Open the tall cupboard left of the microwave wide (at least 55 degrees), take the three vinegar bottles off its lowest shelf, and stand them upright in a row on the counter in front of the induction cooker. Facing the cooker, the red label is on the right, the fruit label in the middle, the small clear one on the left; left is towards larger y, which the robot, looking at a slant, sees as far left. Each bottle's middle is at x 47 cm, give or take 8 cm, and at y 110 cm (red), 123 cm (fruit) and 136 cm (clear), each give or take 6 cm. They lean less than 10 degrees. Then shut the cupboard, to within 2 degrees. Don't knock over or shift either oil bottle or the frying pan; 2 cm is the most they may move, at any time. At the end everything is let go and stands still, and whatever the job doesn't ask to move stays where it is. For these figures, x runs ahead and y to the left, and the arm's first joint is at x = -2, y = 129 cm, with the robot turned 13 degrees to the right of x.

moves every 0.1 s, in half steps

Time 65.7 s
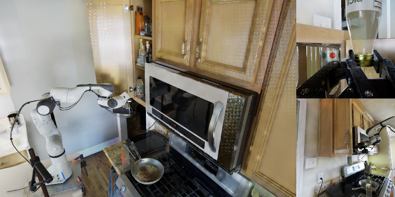C524 R452675634517535592402498519034e323640551

R449566499511486494490
R451564503511488494490
R451564505511490494490
R452562507511490494490
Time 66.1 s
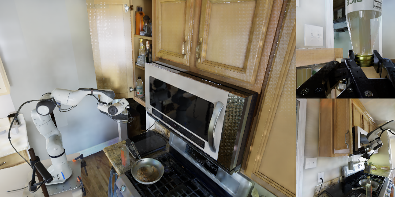C524 R446688634512535593401497514034e323640551

R452562507510492493490
R452562509510492493490
R456564512511492494490
R454564514511494494490
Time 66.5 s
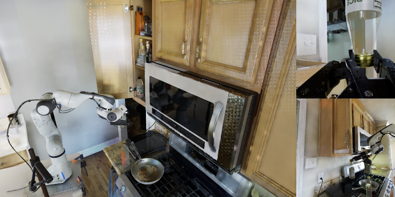C524 R441700634509536593401498510034e323640551

R457564518511494494490
R462566518511494494490
R464570520511494494490
R469572520511496494490
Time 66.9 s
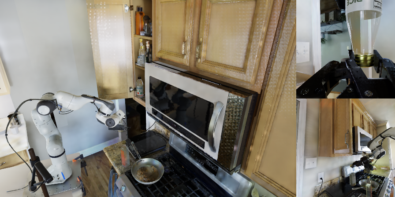C524 R433714635505535594400498507034e324640551

R473576521509496495490
R475578521509496495490
R478578522509496495490
R479578521509496495490
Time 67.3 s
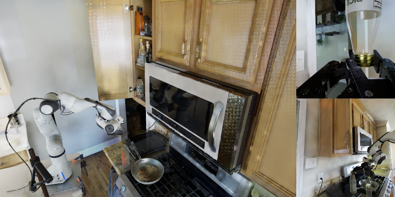C524 R429727636503535594400498504034e328640553

R479578521509496495490
R481580521509496495490
R481580521509496495490
R483582520509498495490
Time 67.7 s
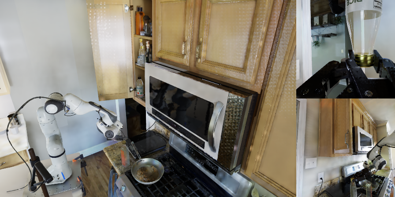C524 R425741637501535594400497502034e334641556

R486582521509498495490
R488584521509498495490
R490582520509498495490
R495556516509500495490
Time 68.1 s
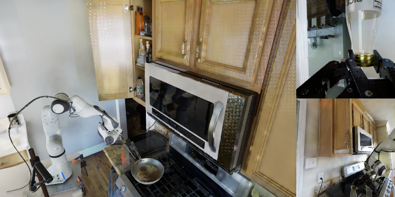C524 R422754638499535594400497500034e342644560

R499550515509500495490
R503542516510502493490
R505536515510502493490
R507526517508502493490
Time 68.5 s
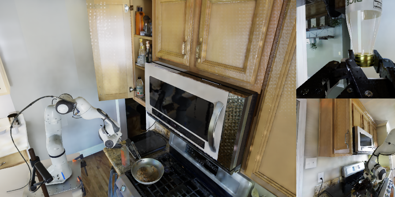C524 R420762638499534594400497500034e348646563

R509522516509502495490
R511518515508502493490
R511514515508502493490
R511514513508502493490
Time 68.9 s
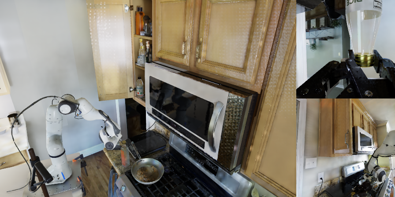C524 R420767638499534594400497500034e351648565

R509508514508502493490
R509508514509502495490
R511508513509502495490
R511510513508502493490
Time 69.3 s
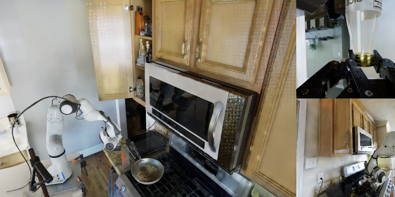C524 R420768638498534594400497499034e353649565

R511510513508502493490
R510510512508502493490
R509510510506502494490
R509510508506502494490
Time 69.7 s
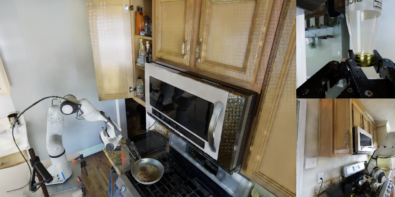C524 R421769639498533594400498499034e354649566

R509510508505502494490
R506510506505502494490
R506508506505502496490
R503508503
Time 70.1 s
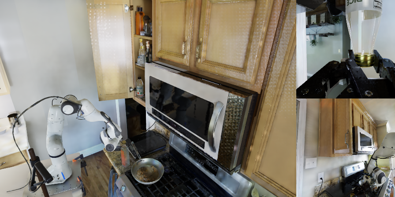C524 R421769640500531595400500500034e355650566

R503508501
R499508498
R499508496
R499508496
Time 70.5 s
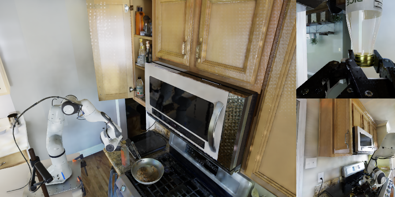C524 R422769640500530595400500500034e355650567

R499508496
R499508496498500501523
R499508496498500501523
R499508496498500501523
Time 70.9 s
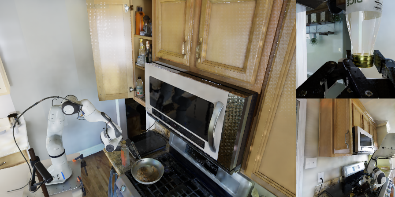C524 R422769640500530595400500500041e355650566

R499506496498500501516
hold
R503490501
R503488501
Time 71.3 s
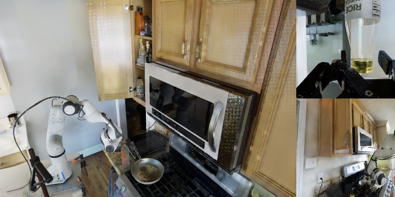C524 R422771640500530595400500500057e357651567

R501490502
R498492501
R496492499
R496492499
R496492499
R496468495
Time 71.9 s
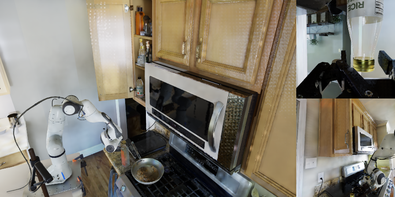C524 R422770640500530595400500500057e356650567

R498446488
R503406484
R507376477
R517354476496500501500
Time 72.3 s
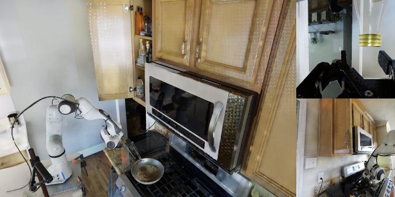C524 R425758640500530595400500500057e349647563

R526344477
R537344484496500501487
R546350494496500501487
R559360502496500501488
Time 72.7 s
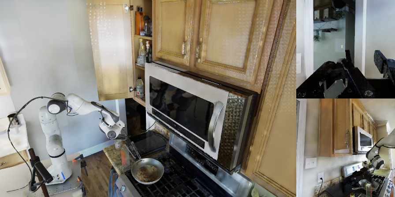C524 R431733639502531595400501502044e337642557

R568368508
R573374511
R575376512495500504500
R576376509
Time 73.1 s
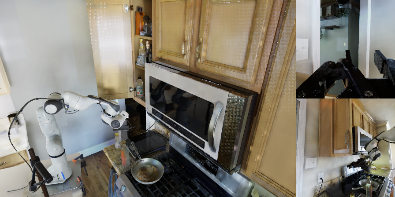C524 R441712641503531595400501503044e333641555

R574374508497500503500
R573372506499502503500
R573374504
R570374501501502504500
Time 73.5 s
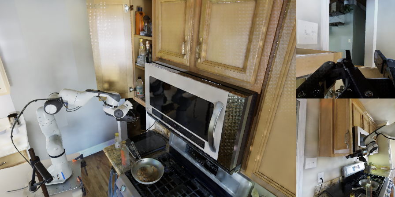C524 R450692642507530595400502506044e333641555

R571376500501500504500
R573380500504502505500
R575384499504502505500
R579386504504502505500
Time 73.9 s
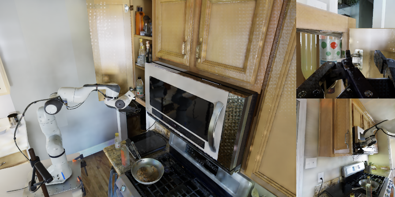C524 R460666641512525596401502512044e335641556

R580388508503500503500
R582388520501500504500
R583388530501500504500
R581396550499500504500
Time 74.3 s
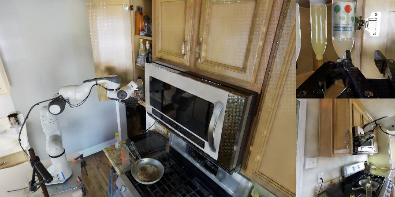C524 R468644643515520597401501515044e340643558

R577406566499500503500
R567436578
R557460587495498504500
R547492569492498502500
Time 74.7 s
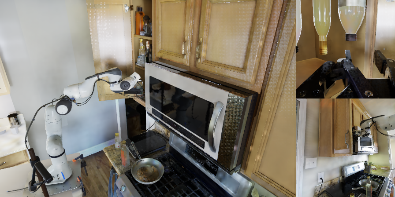C524 R473628651515518597401500516044e349646562

R538514549492498502500
R532526528492498502500
R526530517492500502500
R523530512492500502500
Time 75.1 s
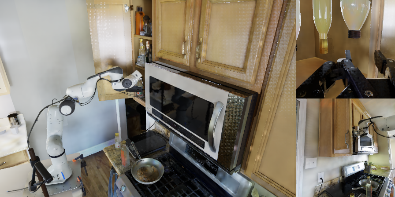C524 R475627655515518597401501515044e353649564

R520530510492500502500
R518528511494498502500
R513520508
R506512506
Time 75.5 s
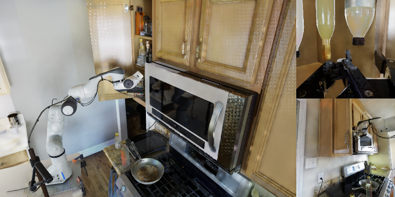C524 R478631656515521597401500515044e356650565

R499504503
R493498498
R492496496
R492496496
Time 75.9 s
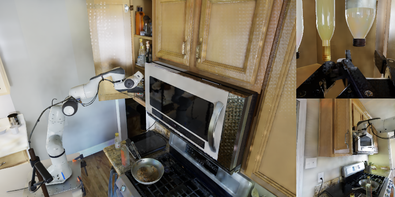C524 R478631656514521597401500515044e357651565

R495500497
R495500497
R496502499
R496502499
R496502499
R496502499
R497502497
R497502497
R497502497
R497500497
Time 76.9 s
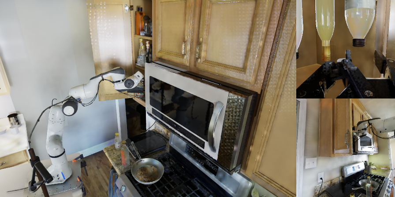C524 R478631656514522597401500514044e357651565

R497500497
R497498499
hold
hold
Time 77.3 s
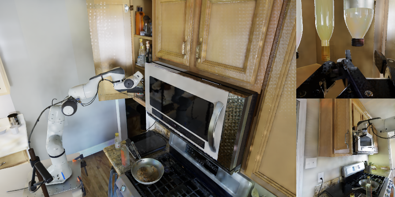C524 R478631656514521597401500514044e356650565

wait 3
R506504525500502500500
R509508549
R512512572498504501500
R517516581
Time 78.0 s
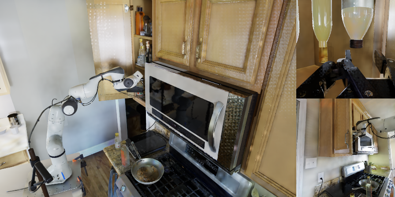C524 R477632661515522596401500515044e356651567

R522514571
R528510560
R530506549
R530502543
